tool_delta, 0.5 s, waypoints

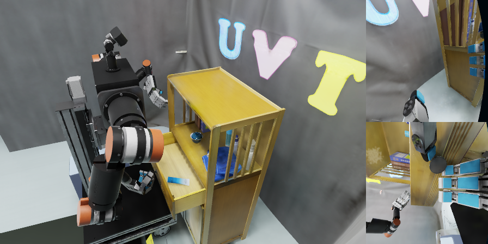R -186 990 910, 45 -27 85, 28 -86 -42, 24, tips -99 -68 134, -99 -111 135, -65 -114 123, -40 -131 120. L -160 819 1589, 86 38 35, 37 0 -93, 144, tips -105 36 147, -157 205 127, -127 221 126, -95 234 127. Camera 1076, 0 56 83, 100 0 0

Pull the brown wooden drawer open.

R522497476500500500499t500500500i501501499m500500500r500500500 L500500500500500500501t500500500r500500500
